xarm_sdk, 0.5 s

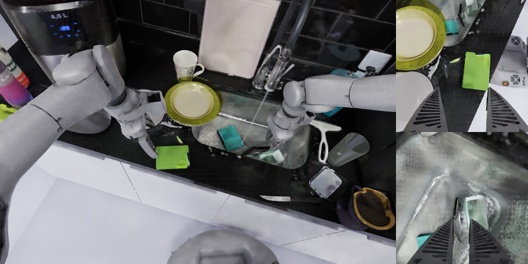R 582 -169 -53, 7 -9 -99, -98 -17 -5, 35. L 537 282 76, 4 -26 -96, -99 -13 -1, 103. Camera 173 218 734, 51 -11 -86, -8 -99 8
right.set_servo_cartesian([582.0, -168.8, -53.5, -177.0, -5.9, -80.8])
right.set_gripper_position(249)
left.set_servo_cartesian([537.1, 282.1, 76.0, -179.7, -15.4, -82.5])
left.set_gripper_position(726)

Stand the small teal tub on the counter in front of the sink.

right.set_servo_cartesian([575.5, -171.9, -74.6, -180.0, -7.9, -70.5])
right.set_gripper_position(257)
left.set_servo_cartesian([537.0, 282.1, 76.1, -179.6, -15.4, -82.5])
left.set_gripper_position(737)
